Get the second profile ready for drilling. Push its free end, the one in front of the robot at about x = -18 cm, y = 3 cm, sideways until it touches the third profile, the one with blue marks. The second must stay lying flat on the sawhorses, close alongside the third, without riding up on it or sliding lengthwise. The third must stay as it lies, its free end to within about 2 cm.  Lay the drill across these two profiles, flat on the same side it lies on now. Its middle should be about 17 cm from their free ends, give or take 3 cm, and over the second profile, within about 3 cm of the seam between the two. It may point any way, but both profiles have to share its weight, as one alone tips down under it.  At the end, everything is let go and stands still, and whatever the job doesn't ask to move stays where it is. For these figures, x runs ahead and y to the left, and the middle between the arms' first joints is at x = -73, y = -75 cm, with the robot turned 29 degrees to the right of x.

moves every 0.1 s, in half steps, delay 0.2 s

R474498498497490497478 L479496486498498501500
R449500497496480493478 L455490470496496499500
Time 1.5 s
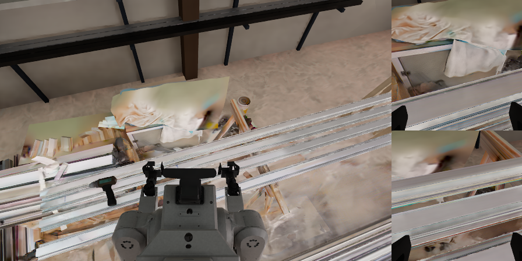C558 R557824386498538593600501502089e553812227 L437821386499536593600500501089e444812227

R436498497495474491488 L438486456493496498500
R442498497495474489500 L438484454491496499500
R448498500495476489500 L441484453492498500500e468480464
R463496501498484492500 L461488470e473484475
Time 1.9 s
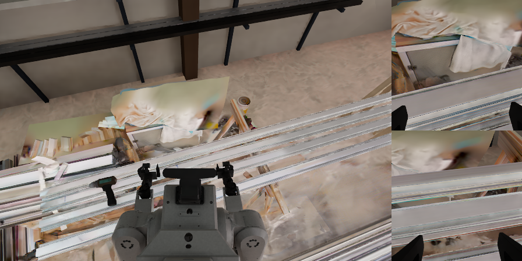C558 R547824385488541590599498514066e558812227 L428820380497539592600499503089e442810223

R463496501498484492500 L459490469496498499500
R454498500495480491500 L451488463493496498500
R441496498493474492500 L438482454494496500500
R465494502498484492500 L458490465
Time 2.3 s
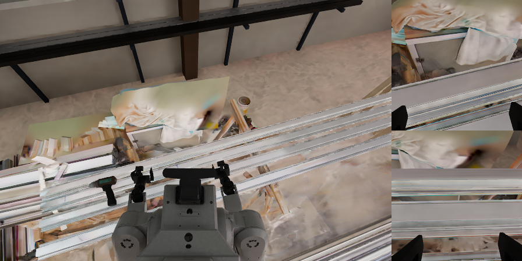C558 R538824384479544587596494526067e564812230 L419818374496543590600499504089e437806217

R465494502498484492500 L460492466493498498500
R456500499495480491500 L451488463493498498500
R441498498495474491500 L436480457494496500500
R468494504500484492500 L456490466494496502500
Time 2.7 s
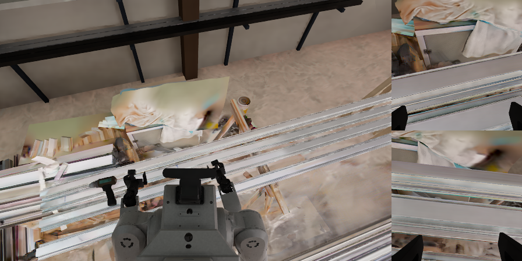C558 R529823383470548582592491539067e570813234 L410817366495547588600498506089e435803212

R468496504497484490500 L462494466494498500500
R454498500495480491500 L453490462495498497500
R439498498495476491500 L432484456494496500500e496486480
R468494506500484492500 L454492468494496500500e503492489
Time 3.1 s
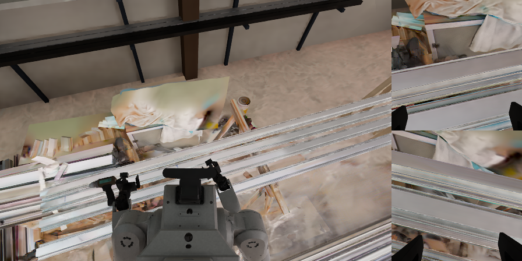C558 R520823382462553576585489551067e576814240 L400815359493550586600499508089e432800208

R470498505498484492500 L459492471496496499500
R456502501495480491500 L454490466495498497500
R445504498493476490500 L434490456494496500500
R466498506498484492500 L454496466494498500500e504494492
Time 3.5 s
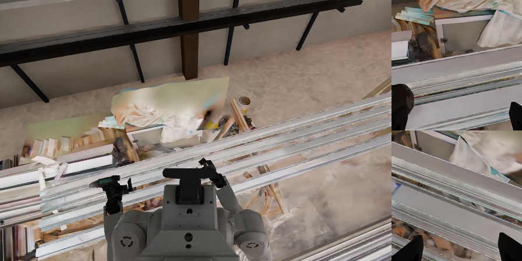C558 R510821382454556569577487562067e580815248 L390813353492553585599499510089e430797206

R471498509500486492500e506506546 L457498469496498499460e506498498
R461502504497482490500e505506551 L446494467495496497460
R442506497493476490500 L432494458493494498460
R463496507498484492500 L452500467494496500460
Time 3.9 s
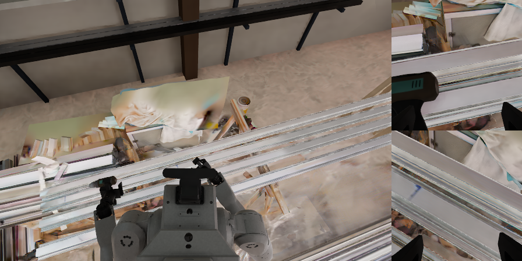C558 R501821381448560561568485572067e583816258 L379811346491556583599500511066e428795203

R473496513500486492500 L457500469496498499461e500500500
R464500507497482490500 L450498467495498497476e499504504
R447508498495476489500 L427494460493494498500
R467498508498486492500e493502550 L451500471495496497500
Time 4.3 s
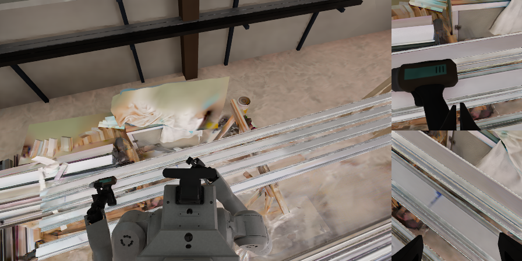C558 R491820380443564552557485581067e584816268 L370810340490559580599500512002e426793201

R471494513500486492500e488502550 L457500469495496497500e492500502
R460500506497482490500 L448498466495498497500e491502505
R442504497493476492500 L431494461493494498500
R461494510498488494500e448512527 L449502470493494498500
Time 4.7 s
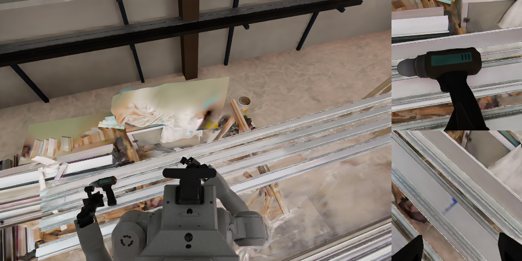C558 R483821379441569542544484588067e583817278 L359810333489562577599499515000e424792201

R461494508498488494500e450510528 L454498474
R452498500496482493500 L448498468495500497500e483500505
R442504497493476492500 L429498459493496498500e478500509
R462494512498486494500 L445498471496494499500
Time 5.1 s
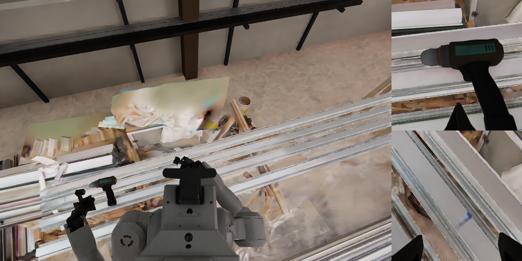C558 R474820378439573532532485593067e576818285 L349810327488565575599499516000e420791201

R465492515500486494500e463498543 L456498478497498497500
R456498507497482490500e460496546 L449498470495498497500
R441502498493478492500 L429496461494496500500e473498508
R455494504496484495500 L446498469496496499500e488510516
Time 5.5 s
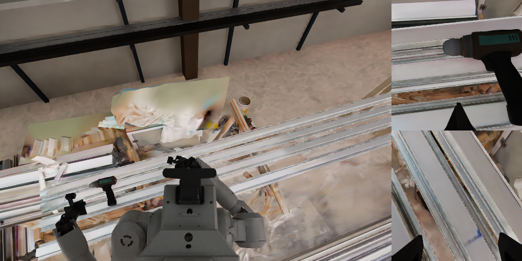C558 R466820377440576523519487597067e571817295 L338810321488568572598498518000e416790202

R464492511498486494500 L451500476497496499500
R459498509497482490500e454492540 L450502474497496497500
R447502504495478489500e440492542 L434500462493496498500
R451492503497484497500 L445494471e477502513
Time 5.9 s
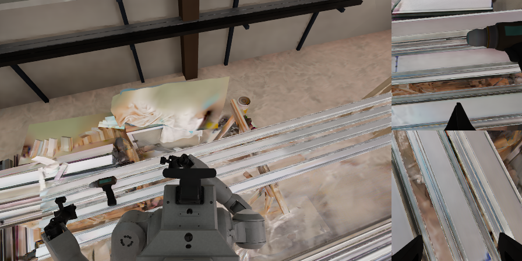C558 R456820376441580512506490599067e564816303 L327811315486571569598499520000e412790203

R453496496496482495500 L450496474496498499500e481508521
R456500501497482490500e456486539 L444496476497496499500
R451500511497480490500e445482546 L437500465497496497500
R453492504497484497500 L447496470
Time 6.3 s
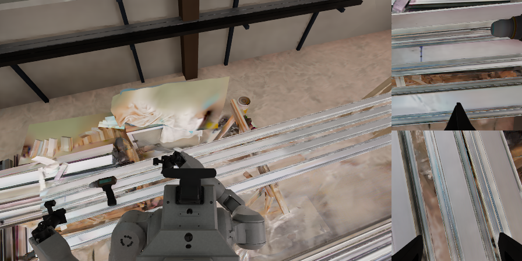C558 R447820374444583501492494599067e556814310 L316811309485574566598500522000e406788204

R453494498496482495500 L448492474496498499500e477504520
R454498502495482491500 L447498470495498497500e474508525
R449500505495478489500 L431498467497494499500
R458492505498484494500 L449494476
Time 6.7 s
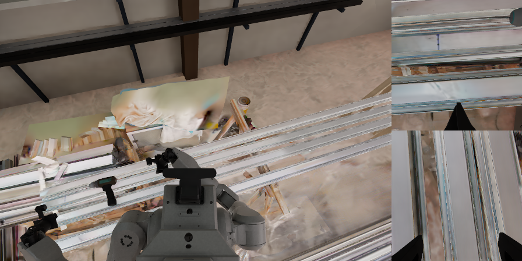C558 R438819374447585492480497598067e547811317 L306811302486577562597499524000e401786205

R479492507501494497500 L452496473496498499500
R497498505 L446498469495498497500e469500522
R505508503e515494514 L434498464493498498500e465502530
R505508503e517492516 L445492477
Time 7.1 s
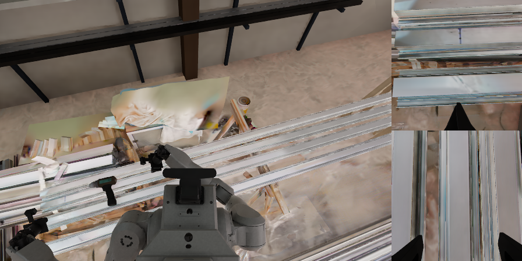C558 R431817374451586486471498596067e541807324 L295812296485579560597499526000e395785208

R508508504 L462494487499498498500
R507504510 L465496482
R504504507 L464498480e484508524
R502504499 L471496482498498501500e490514528
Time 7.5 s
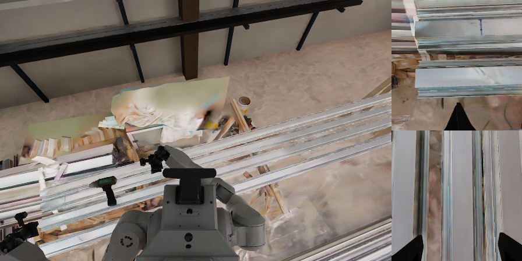C558 R431818373451586486470499596067e543807325 L286812291484581557596500527000e390785212

L477496493
Re510494513 L487498500
Re510494513 L486496494
L487496492499498498500e494512521
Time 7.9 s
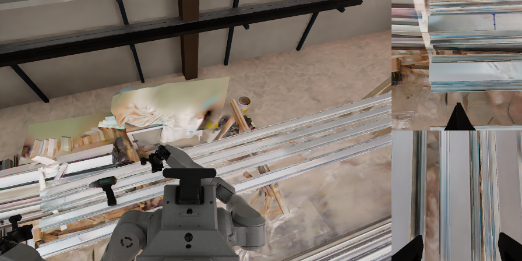C558 R431818374451586486471499596067e543806326 L280812288484582555596500528000e387786216

L486496490e495514525
L482494495
L492496502
L496496499
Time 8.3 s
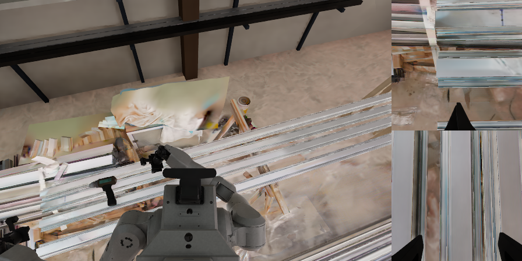C558 R431819374452586486471499596067e544806327 L277812286484583554596501529000e386786218

hold
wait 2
R499518503 L499520498499500498500
R496538501 L499540496497500499500
R494562500 L498564494493498498500
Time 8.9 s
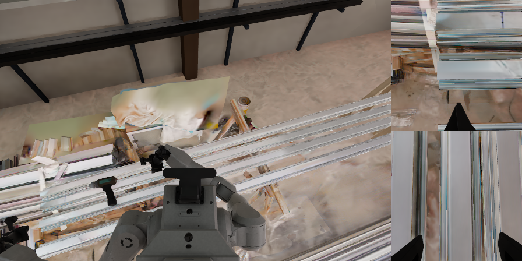C558 R431819374451586486471499596067e545806327 L276812286484582554596500528000e385786219

R492574494 L498574494493498498500
R491566490 L498564494495500497500e507520521
R491562490 L498564492495498497500e505520524
R489564493 L499568496495498497500
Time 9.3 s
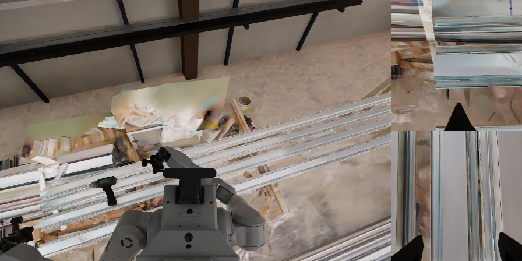C558 R431829376452587488472498596067e544807324 L276823285485585551596500528000e385788221

R490566495 L501570496495500497500
R491570490 L500574492493500498500
R489568493 L498570492493498498500
R489562493 L496566495493498498500
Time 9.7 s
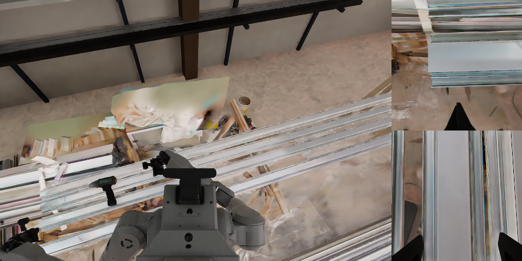C558 R430841377452587488472498596067e542810320 L276835285487587547596500527000e386791225

R491540492 L499542498
R493516492 L497532497497498499500
R496506495 L497528497
R496502495 L497530497497500499500
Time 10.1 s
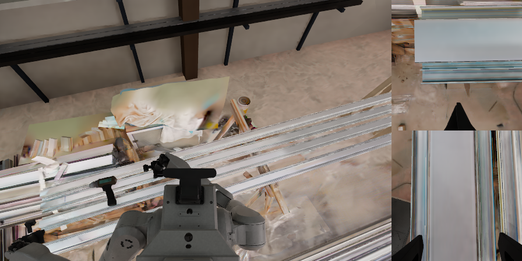C558 R429851376452587487472499596067e540811317 L276848283488589543596499528000e386792227

R494502495 L500528500
R497502497 L497522499497500499500
Re505496509 L496516501
Re507496510 L496512501
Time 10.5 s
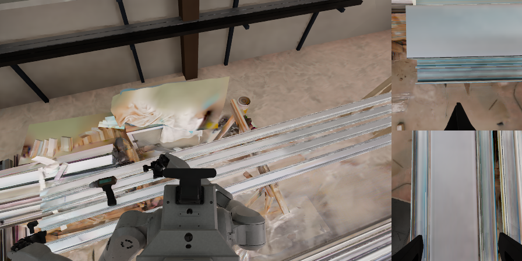C558 R428851376452586487472499596067e540811317 L276853282489590542596498528000e386793229

L499514503498500501500
R504498507 L498516501
R504498507 L498512501
L498506501
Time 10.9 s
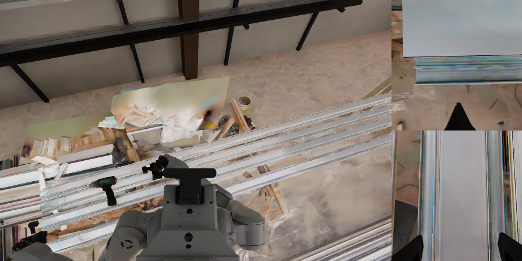C558 R427852374451586486470499595067e540811317 L276856282489591541596499528000e385793230

hold
hold
hold
hold
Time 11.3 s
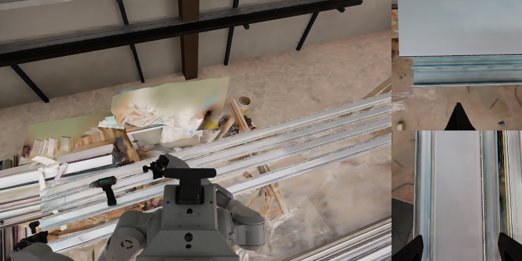C558 R428852375452586486471499596067e540810317 L276857282489591541596499528000e385793230

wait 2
R500500500500500500460
R498500501500500500460
R498500501500500500460 L496500514
R499500504503500501460 L491498526
R499500504503500501460 L489496537
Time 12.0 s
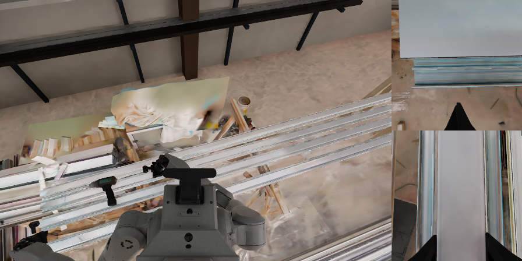C558 R428851374452586485471500596041e540810317 L275857282489591541596499528000e385793231

R497500503500500500460 L485492540
L487492538
L486492536
L489492531
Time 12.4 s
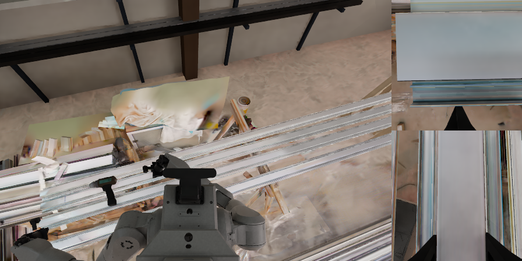C558 R428851374452586485471500596041e540810317 L274858287489591540596499528000e383794234

L493490523
L494490521
L493490523
Re509498508 L492490528
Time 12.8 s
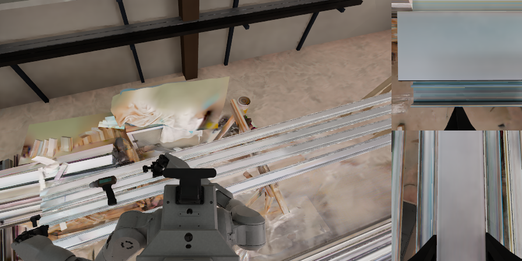C558 R428851375452586485471500596041e540810318 L273858290489591539596499528000e381793236

Re509498508 L491490530
L492490528
L494490521
L495490516
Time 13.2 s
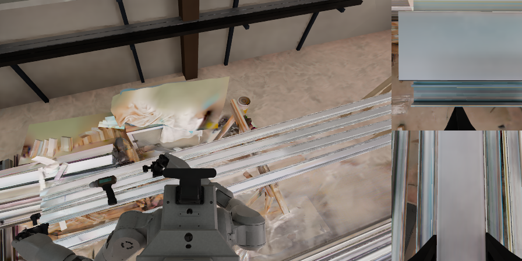C558 R428851375452586485471500596041e541810319 L272858293489591539596499529000e380793238

L497490516
L497490516
L496490514
L496490514
L497490516
L497490516
L503484491
L510478465
L515452468
L513436475503498501500
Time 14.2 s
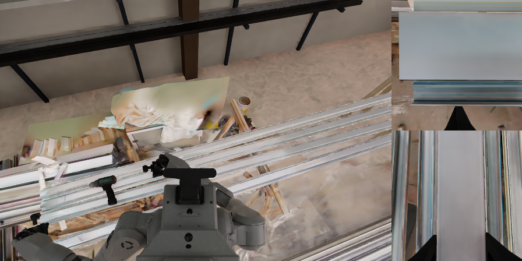C558 R428851375452586485471500596041e541810319 L272857293489591540596499528000e380793237

L514426491504498501500
L511456496
R500500500500500500521 L513456502504500501540
R500500500500500500521 L517444507506500500540
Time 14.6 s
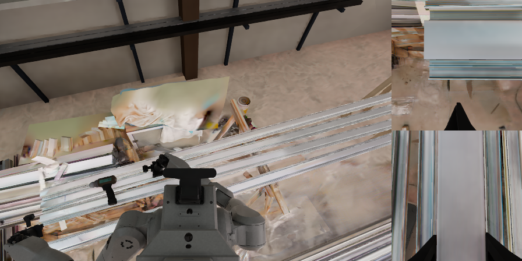C558 R428851375452586485471500596041e541810319 L273843290487590543596501528000e383792231

R500500500500500500520 L523428512508500500540
R502500499500502500505 L513448507504500501540
R504488499500502500514 L517450514505500503540
R506476500500500500514 L523442520507500502534
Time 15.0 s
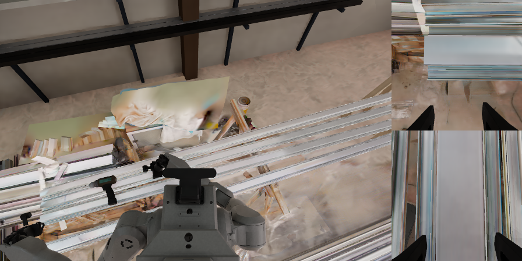C558 R427851375451586486471500596060e541810319 L275833291486588546596501528049e384791227

R506468500500500500508 L529434525509500501517
R506476505 L517452514506500500506
R510452505 L526436521509500501500
R516428503 L535412533511500503500
